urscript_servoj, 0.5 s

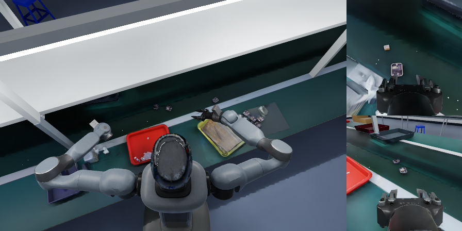R joints 0 28 -53 93 60 -12 -23, 560 -144 112, 45 68 -58, 83 -55 0, 53. L joints -23 -6 78 -106 -140 1 -60, 424 521 54, 30 34 -89, 75 -66 1, 52. Camera -168 -18 1362, 50 2 -87, 0 -100 -2
servoj([0.0081, 0.4834, -0.9221, 1.6157, 1.0526, -0.2048, -0.4040]) # right
rq_move(124) # right
servoj([-0.3975, -0.1124, 1.3658, -1.8484, -2.4419, 0.0184, -1.0464]) # left
rq_move(126) # left

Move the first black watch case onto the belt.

servoj([0.0014, 0.4450, -0.9175, 1.6534, 1.0670, -0.2025, -0.3899]) # right
rq_move(122) # right
servoj([-0.3887, -0.0973, 1.3717, -1.8179, -2.4547, 0.0059, -1.0405]) # left
rq_move(125) # left
